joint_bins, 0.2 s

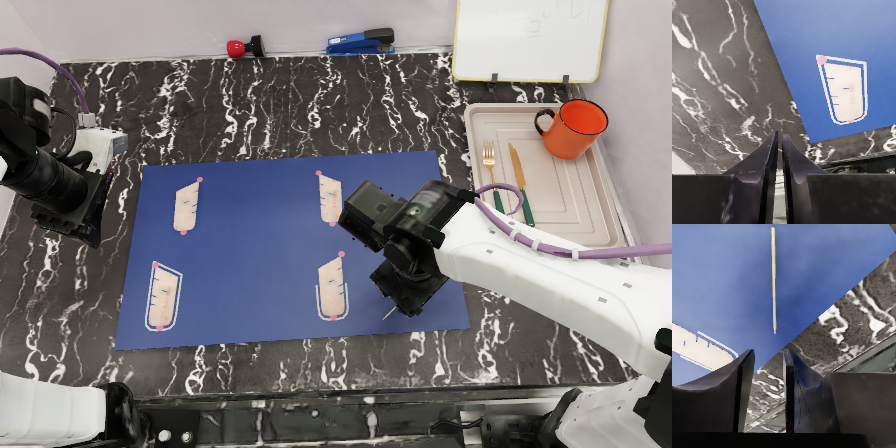R joints 49 96 70 -66 13 95, 194 -88 73, 16 -17 -97, -72 -70 1, 24. L joints 13 90 74 -65 4 27, 267 369 120, 15 -5 -99, -26 -97 1, 0. Camera 2 -1 702, 44 2 -90, 2 -100 -1

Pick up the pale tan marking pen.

119 128 120 138 114 119 64 128 128 128 128 128 128 0
